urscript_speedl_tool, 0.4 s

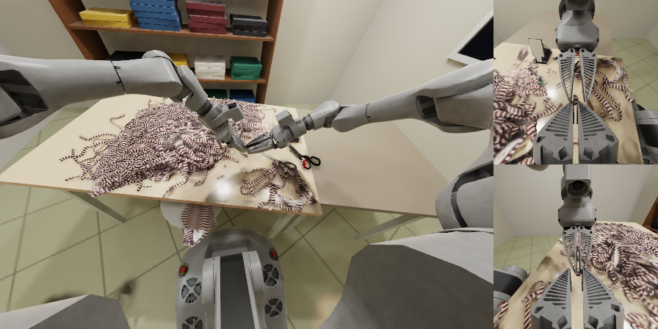R 54 466 469, -86 50 -13, -15 0 99, 27. L 28 474 471, 58 81 9, 14 1 -99, 7. Base. Head -10 51. Camera 592, 7 78 63, 100 -9 0

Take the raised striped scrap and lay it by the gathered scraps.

speedl(in_tool([0.002, 0.003, -0.003, 0.00, 0.01, -0.01]), a=5) # right
rq_move(210) # right
speedl(in_tool([0.003, 0.007, 0.001, -0.02, 0.01, 0.00]), a=5) # left
rq_move(248) # left
set_base([0.000, 0.000, 0.000])
set_head([0.00, 0.00])
